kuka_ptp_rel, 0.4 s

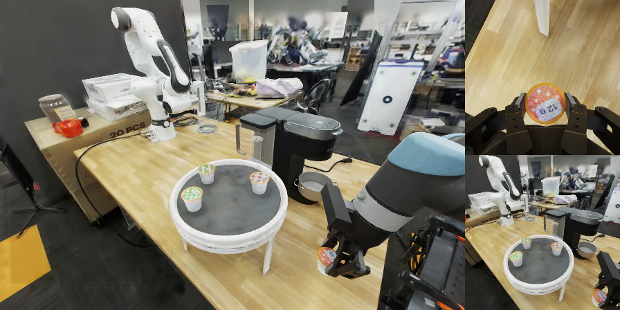R joints -159 -85 140 -160 -86 -16, 338 291 118, 20 16 -97, 61 -80 0, 47. Camera 278 600 533, 68 -53 -51, -63 -78 -4

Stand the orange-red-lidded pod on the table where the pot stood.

PTP_REL {A1 -0.41, A2 0.96, A3 2.64, A4 -3.60, A5 0.32, A6 -1.35}
GRIP(7.2)
